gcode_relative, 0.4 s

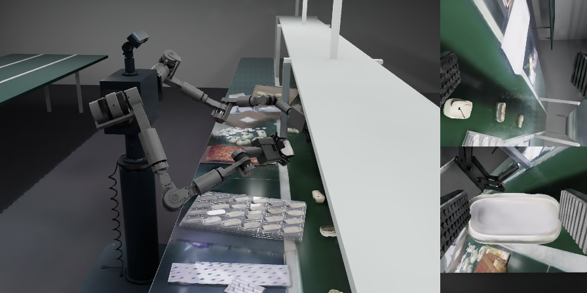R 605 -61 208, 58 79 -20, 41 -49 -77, 67. L 771 112 207, 67 -67 -32, 17 -28 95, 79. Camera 504 -1776 834, -9 93 -34, 99 10 0

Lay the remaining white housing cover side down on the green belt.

T1 G91 G1 X0.0 Y0.0 Z0.0 A0.0 B0.0 C0.0 S63.3
T2 G91 G1 X-49.6 Y-30.0 Z-56.0 A-20.6 B27.0 C-9.9 S80.6
